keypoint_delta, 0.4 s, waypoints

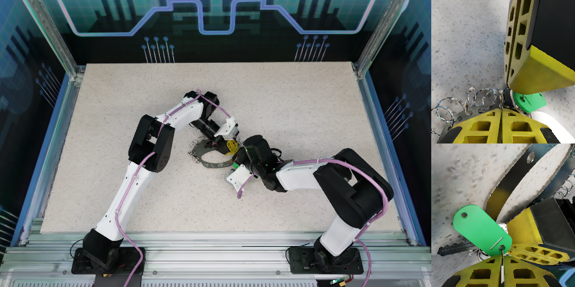R 76 910 490, -35 68 65, -72 -64 28, 3. L 57 934 513, 72 49 -49, -49 -13 -86, 2. Camera 953, -1 86 50, 100 1 0

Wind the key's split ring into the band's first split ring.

R503507497502500498508507496 L501500499503500502499499495
